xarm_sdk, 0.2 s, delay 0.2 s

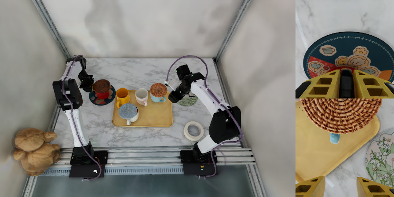R 309 -175 145, 21 25 -94, 75 -66 -1, 36. L 426 352 56, -5 -9 -99, 100 -3 -5, 14. Camera -189 -13 951, 52 -1 -85, -1 -100 0
right.set_servo_cartesian([309.2, -174.6, 145.4, -179.5, -19.1, 48.6])
right.set_gripper_position(325)
left.set_servo_cartesian([425.6, 352.4, 55.6, -177.3, 5.1, 88.6])
left.set_gripper_position(124)

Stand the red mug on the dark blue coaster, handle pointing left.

right.set_servo_cartesian([309.1, -174.6, 145.3, -179.5, -19.0, 48.6])
right.set_gripper_position(326)
left.set_servo_cartesian([435.5, 354.1, 56.4, -179.8, 4.4, 88.4])
left.set_gripper_position(0)
